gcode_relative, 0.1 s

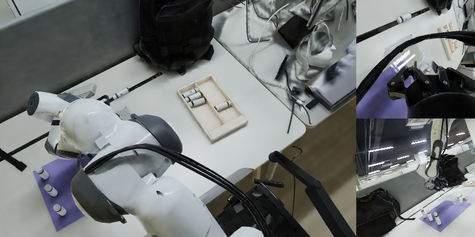R 642 -44 117, -6 -57 -82, -57 -65 49, 48. Camera 37 102 1117, 41 -30 -86, -59 -81 0

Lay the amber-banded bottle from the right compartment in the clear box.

G91 G1 X-3.8 Y-12.1 Z2.0 A0.8 B-0.5 C-1.8 S48.4
